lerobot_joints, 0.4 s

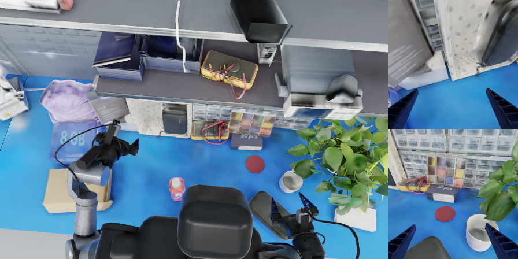R joints 66 -45 -13 -137 4 -16 -47, 241 -319 194, 93 26 -27, 27 -96 0, 103. L joints -3 30 23 -127 46 74 102, 437 324 192, 79 -19 -59, -27 -96 -4, 103. Camera -11 15 1320, 40 3 -91, 8 -100 1
{"right_j1.pos": 65.5, "right_j2.pos": -44.9, "right_j3.pos": -13.3, "right_j4.pos": -137.5, "right_j5.pos": 4.3, "right_j6.pos": -15.9, "right_j7.pos": -47.2, "right_grip.pos": 100, "left_j1.pos": -2.7, "left_j2.pos": 29.9, "left_j3.pos": 23.3, "left_j4.pos": -127.0, "left_j5.pos": 46.1, "left_j6.pos": 74.1, "left_j7.pos": 101.9, "left_grip.pos": 100}

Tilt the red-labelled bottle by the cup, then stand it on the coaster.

{"right_j1.pos": 65.5, "right_j2.pos": -46.8, "right_j3.pos": -12.0, "right_j4.pos": -138.7, "right_j5.pos": 5.4, "right_j6.pos": -15.4, "right_j7.pos": -47.6, "right_grip.pos": 100, "left_j1.pos": -2.7, "left_j2.pos": 29.9, "left_j3.pos": 23.3, "left_j4.pos": -127.0, "left_j5.pos": 46.1, "left_j6.pos": 74.1, "left_j7.pos": 101.9, "left_grip.pos": 100}
